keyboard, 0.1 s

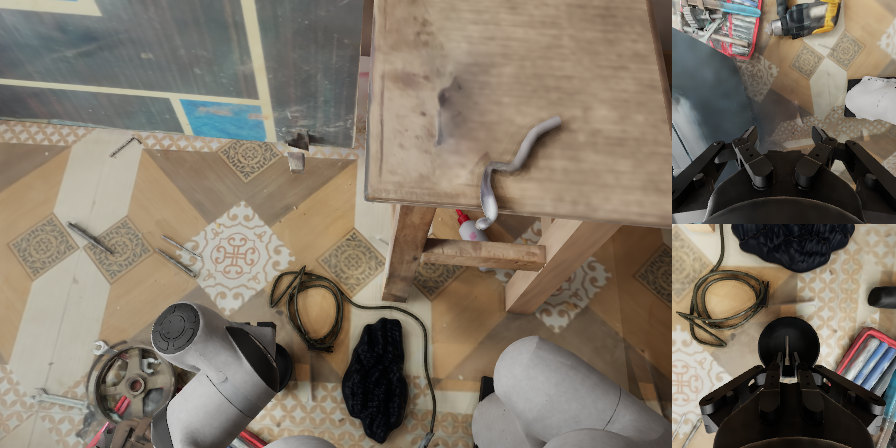R -153 1001 150, 16 99 0, -1 0 -100, 17. L -129 731 -424, -4 100 -1, 96 3 -27, 85. Camera 1057, 0 92 40, 100 0 0

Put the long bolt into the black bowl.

R> a1 r9 z2
